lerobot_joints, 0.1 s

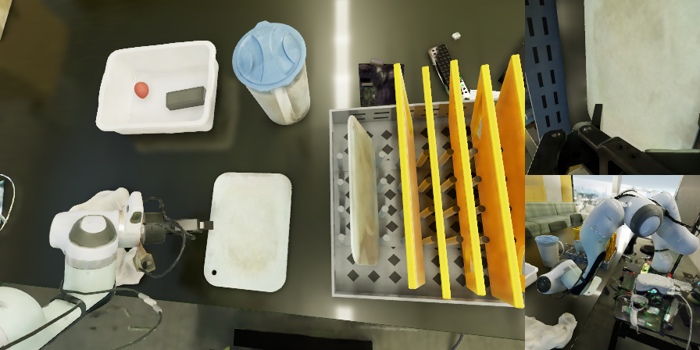R joints 50 55 -18 -99 -34 122 58, 534 160 66, 12 -76 -64, -2 65 -76, 88. Camera 453 -195 906, 25 24 -94, 6 -97 -24
{"j1.pos": 49.9, "j2.pos": 55.2, "j3.pos": -18.4, "j4.pos": -99.4, "j5.pos": -34.1, "j6.pos": 122.2, "j7.pos": 57.6, "grip.pos": 100}

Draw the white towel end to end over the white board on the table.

{"j1.pos": 49.6, "j2.pos": 52.6, "j3.pos": -17.9, "j4.pos": -100.9, "j5.pos": -33.9, "j6.pos": 122.9, "j7.pos": 56.0, "grip.pos": 100}
